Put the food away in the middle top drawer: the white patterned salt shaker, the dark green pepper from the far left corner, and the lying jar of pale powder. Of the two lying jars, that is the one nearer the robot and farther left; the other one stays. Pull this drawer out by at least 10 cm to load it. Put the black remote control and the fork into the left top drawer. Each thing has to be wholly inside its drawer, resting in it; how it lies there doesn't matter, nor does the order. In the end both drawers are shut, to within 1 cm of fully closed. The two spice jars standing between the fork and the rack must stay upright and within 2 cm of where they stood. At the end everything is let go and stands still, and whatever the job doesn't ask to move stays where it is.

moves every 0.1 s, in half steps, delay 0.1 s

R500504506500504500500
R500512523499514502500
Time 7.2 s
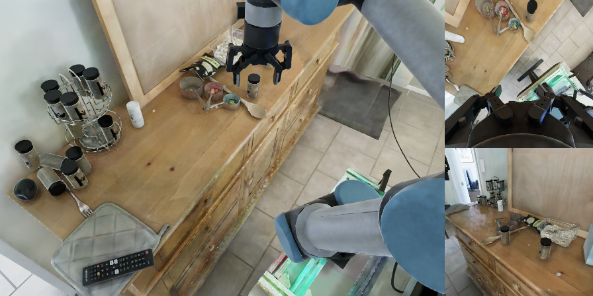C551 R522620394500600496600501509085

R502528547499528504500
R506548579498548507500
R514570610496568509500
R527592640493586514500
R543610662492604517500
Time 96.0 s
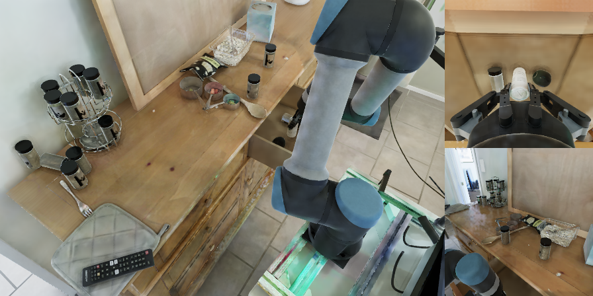C551 R576735469478597514446500416038

R483534513
R481536515
R483530513
R486520510
R492512508
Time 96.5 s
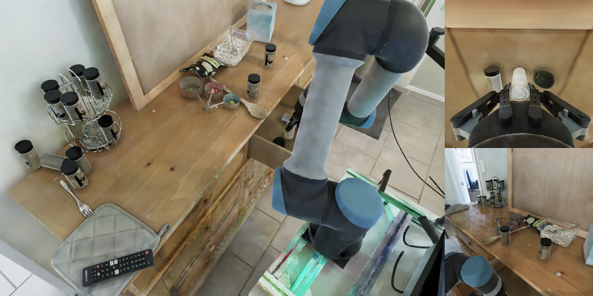C551 R573740471478597514446500416038

R493504506500500500519
R495502505500500500519
R497500505500500500519
R499498502500500500519
R500498500500500500518
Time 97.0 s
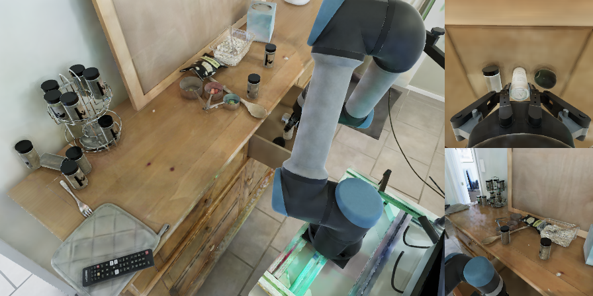C551 R573741471478597514446500416046

hold
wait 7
R504488499
R507478496
R511468495
R513460493
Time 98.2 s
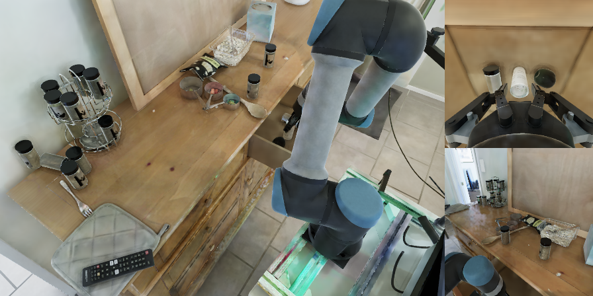C551 R573739471478597514446500416056

R513458493
R514456490
R514454490
R511462493
R507472496
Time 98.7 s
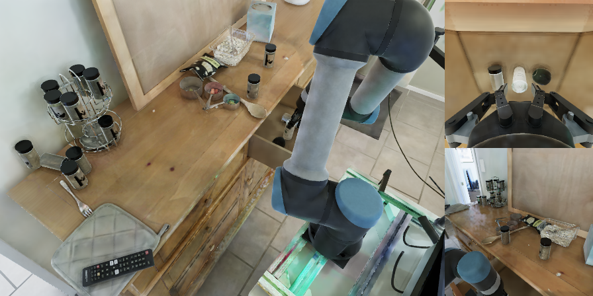C551 R575733470478597514446500416056

R505484497
R502492499
R502496499
hold
hold
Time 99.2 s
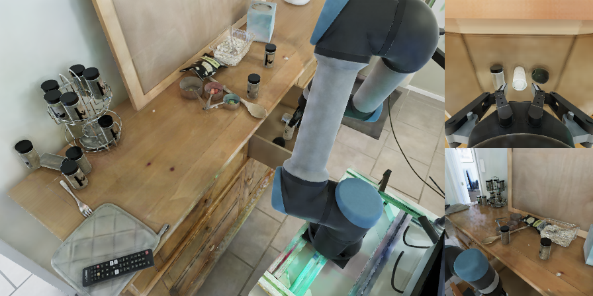C551 R576730469478597514446500416056

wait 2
R524480498
R582432489505504503500
R652370466510508506500
R707320437515510509500
R677346441512510507500
R672342424514510507500
R634374427512508505500
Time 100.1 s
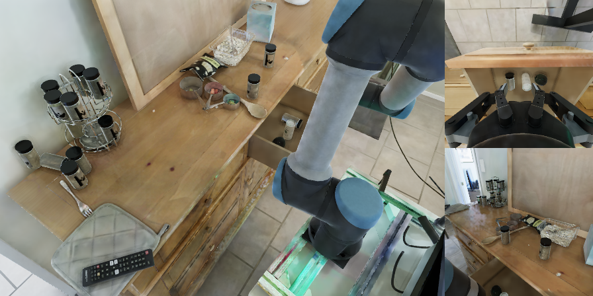C551 R599710464475595520442502418056

R593410444509506504500
R556442462505504503500
R529470478
R513486488
R505494495
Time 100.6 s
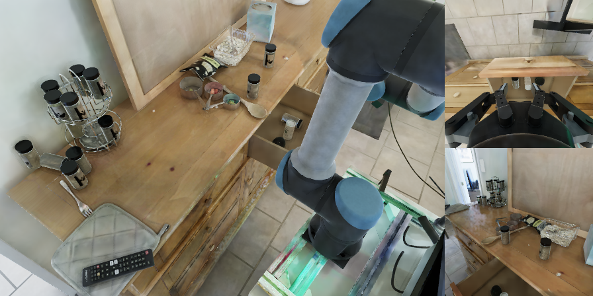C551 R611699457474594524440504420056

hold
hold
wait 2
R503526497501498502500
R513582486498490507500
R520654466496480516500
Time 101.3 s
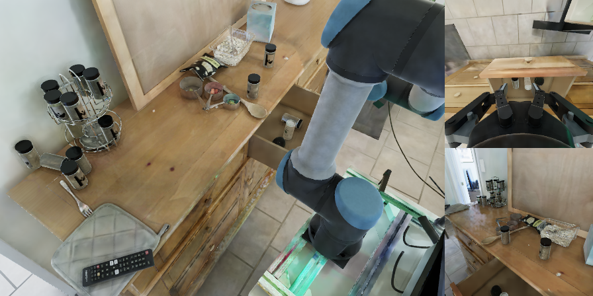C551 R611699456474594524440504420056

R519714445495472522500
R508736430496470526500
R501708432498474525500
R494648446501482518500
R493592465501490512500
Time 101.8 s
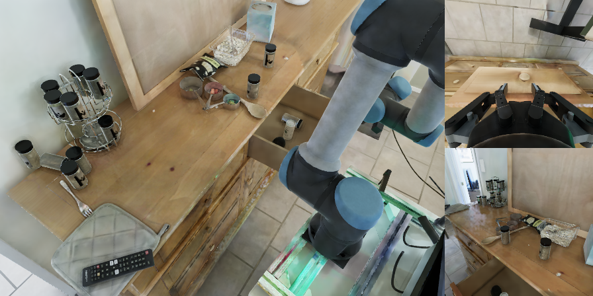C551 R613729448461590518452496413056

R495548481502494506500
R497524490
R499512496
R499508498
R499504498
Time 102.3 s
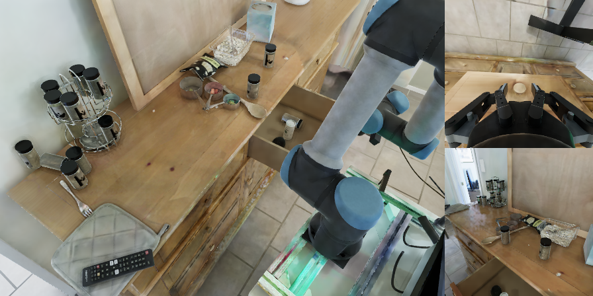C551 R613735446458589517454496411056

hold
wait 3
R489500507
R479500514
R470500520502500499500
R463500526504500501500
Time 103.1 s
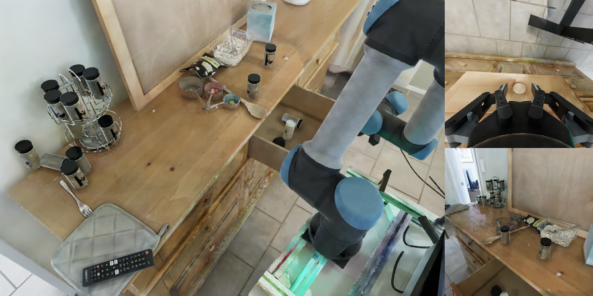C551 R612735446458589518454496411056

R460500527
R458502528506500500500
R458502528
R456502528
R456502528506500500500
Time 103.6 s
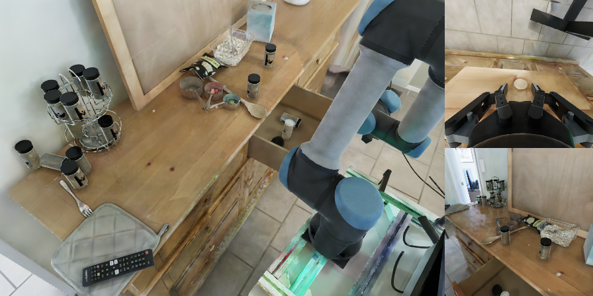C551 R606736450458589520454498411056

R454502529
R454500529
R454500529506500500500
R454500529
R456500528
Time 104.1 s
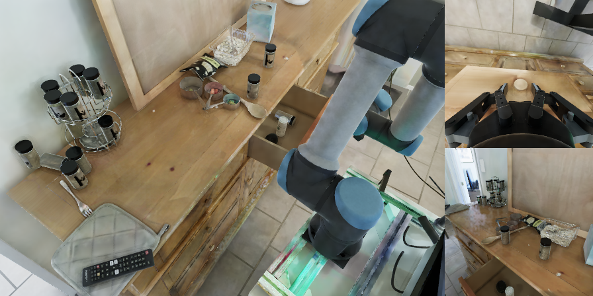C551 R600736454458588522454500411056

R456502528506500500500
R456502528
R456502528
R454500529506498500500
R454500529
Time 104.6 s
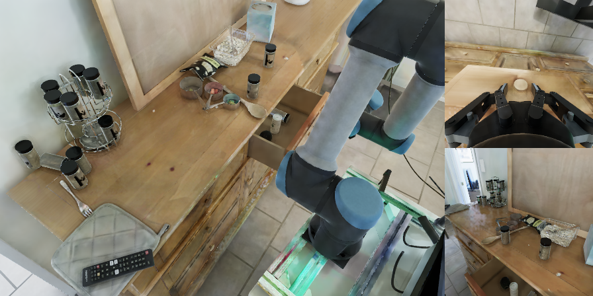C551 R594736458458587525453503412056

R454500531506498500500
R456500530
R456500530506500500500
R456500530
R456500530
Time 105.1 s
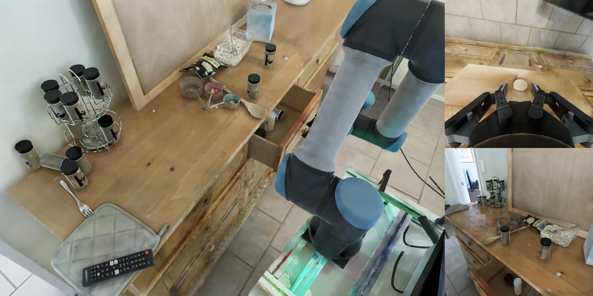C551 R588736462458587527454505412056

R454500531506500500500
R455500533506500500500
R455500533506500500500
R456500530506498500500
R456500530
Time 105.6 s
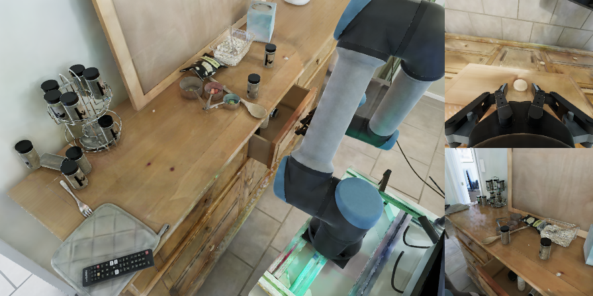C551 R581737467458586529453507412056

R456500530506498500500
R454500531
R454500531506500500500
R455500533
R455500533506500500500
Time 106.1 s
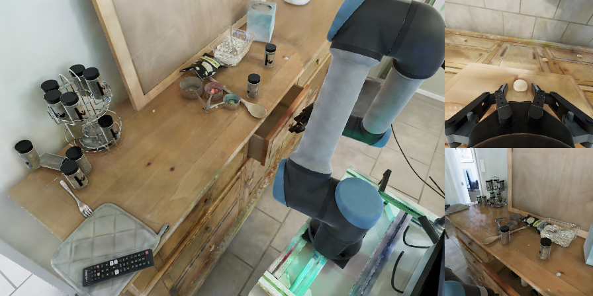C551 R576737470458585531454509412056

R456500530
R456500530506500500500
R456500530506500498500
R454500531506500498500
R454500531506498498500
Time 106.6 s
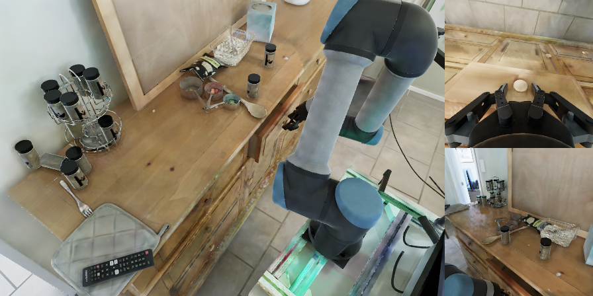C551 R569737475458584534453512412056

R454500531506498500500
R454500531506498500500
R456500530
R465498524
R470498520
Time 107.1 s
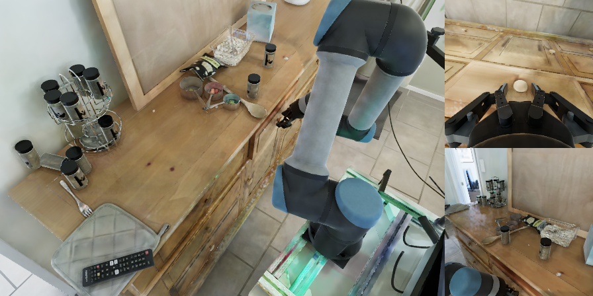C551 R563737479458583536454514413056

R475498517
R479498516
R481498515
R485498512
R488498509
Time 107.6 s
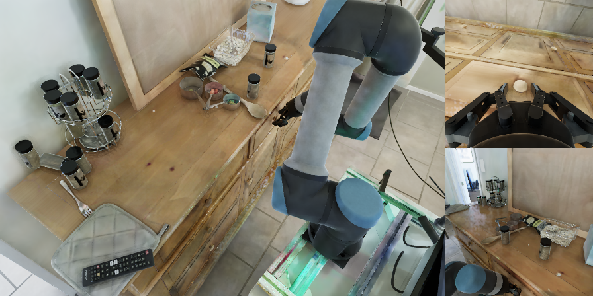C551 R560737481458583536454514413056

R497488503502500499513
R505478497502500499513
R510470491502500499513
R515462486502500499513
R519458485500500500505
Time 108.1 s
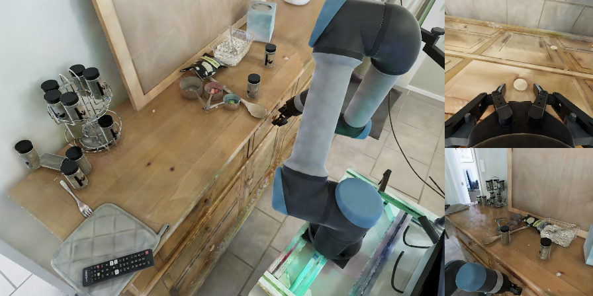C551 R560736481458583536454515413067

R522456482
R519462485
R515472488
R511482493
R507488496
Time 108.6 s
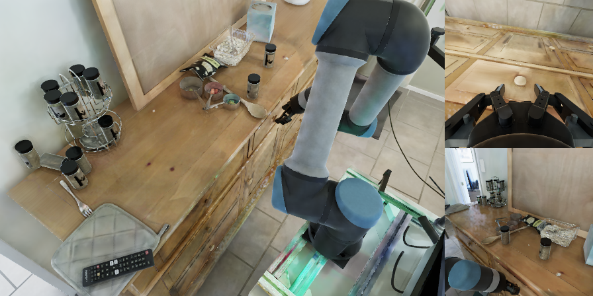C551 R563730478458583536454515413069

R506492498
R504494499
R502496499
hold
hold
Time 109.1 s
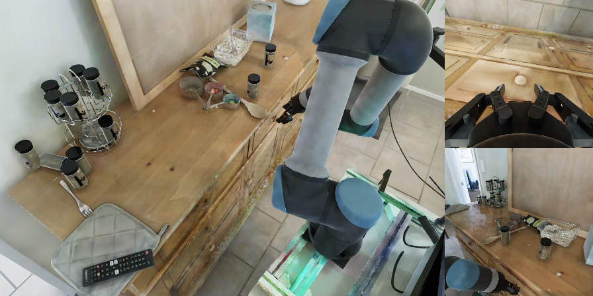C551 R563729478458583536454515413069

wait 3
R494512487496502499500
R482538449484508496500
R465576389468516490500
R448612319450524482500
R441638247435532472500
R453612283445526473500
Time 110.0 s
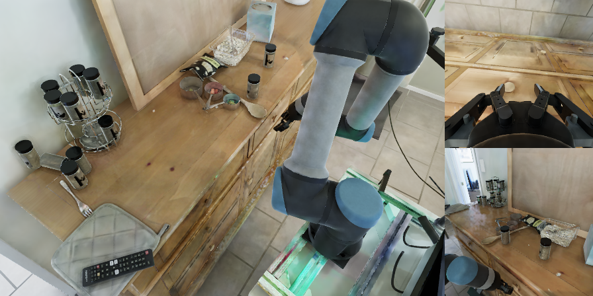C551 R559739464464590527448505415069

R462608239439530464500
R477574303456522472500
R488568259451526461500
R504554224448528452500
R508540272458524459500
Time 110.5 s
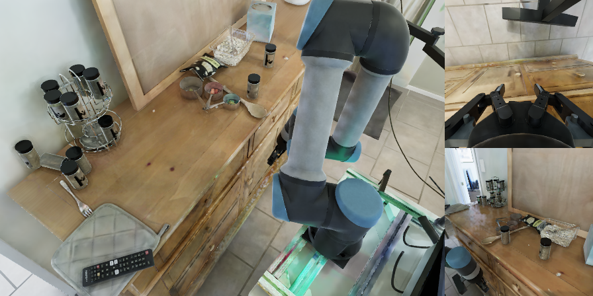C551 R555753428483598504436492424069

R524522252458524451500
R536504261463522448500
R544490275468518448500
R543484317476514457500
R531486376484508469500
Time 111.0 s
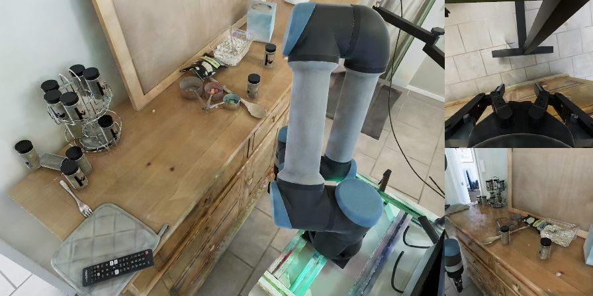C551 R559755392508598484425495434069

R520490426491506482500
R511494462495502489500
R505498480497502495500
R501500489
R500500494
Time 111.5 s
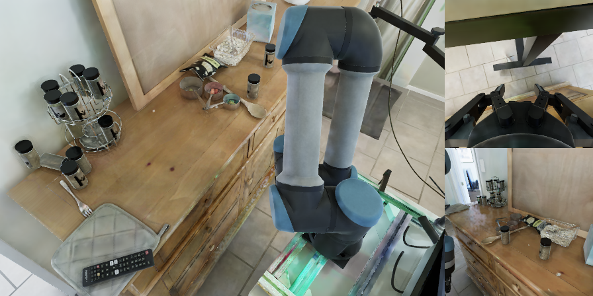C551 R561753384515597480423499436069

R501502496
hold
hold
hold
hold
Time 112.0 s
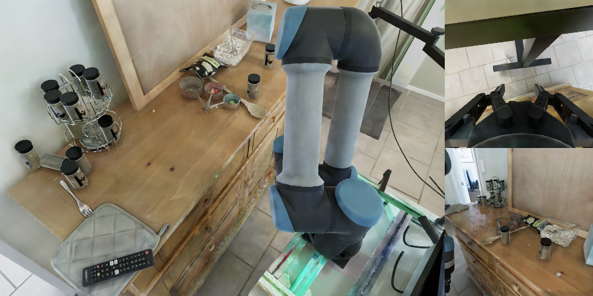C551 R562753383516597479423499436069

hold
R497498505502498499500
R492498510505494497500
R482496519513490493500
R469494531520484489500
R449490542529478486500
R428484548539474483500
